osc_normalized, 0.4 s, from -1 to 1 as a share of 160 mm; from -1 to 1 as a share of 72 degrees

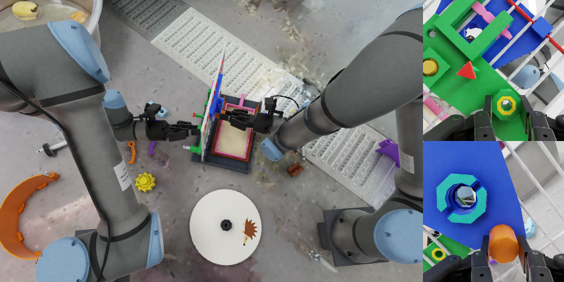R 442 -19 138, 30 95 -1, 73 -23 -64, 32. L 376 78 168, -12 -97 19, -68 22 70, 31. Camera 43 84 973, 34 -6 -94, -8 -100 3

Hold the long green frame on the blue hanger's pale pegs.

[-0.003, 0.002, -0.007, -0.004, 0.001, 0.004, -0.07, 0.002, 0.002, 0.001, 0.000, 0.000, 0.000, -0.04]
